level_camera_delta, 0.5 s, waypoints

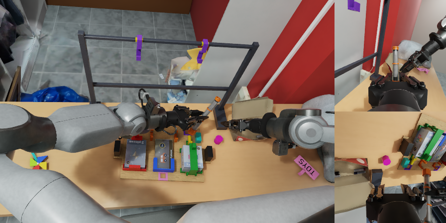R 332 749 471, -37 78 51, -92 -26 -28, 50. L 232 709 469, 91 26 33, 38 -21 -90, 21. Camera 873, 11 83 55, 99 -14 0

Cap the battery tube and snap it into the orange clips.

R512525519493523486499 L500500500500500500487
